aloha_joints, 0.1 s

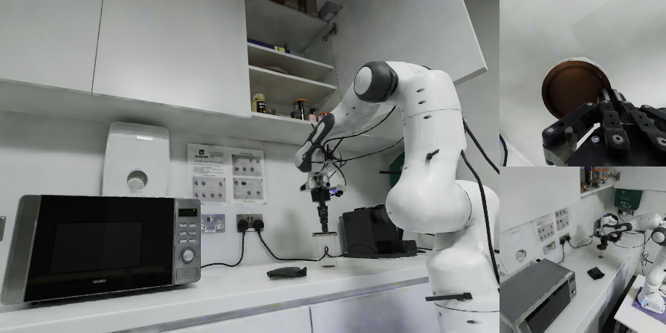R joints -4 -7 -6 -122 0 115 -66, 507 -90 142, 1 -1 -100, -83 56 -1, 8. Camera -351 599 124, 88 -39 27, -39 -92 -5
[-0.071, -0.122, -0.101, -2.134, 0.004, 2.012, -1.152, 0.09]

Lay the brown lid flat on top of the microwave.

[-0.070, -0.129, -0.096, -2.188, -0.007, 2.079, -1.141, 0.00]
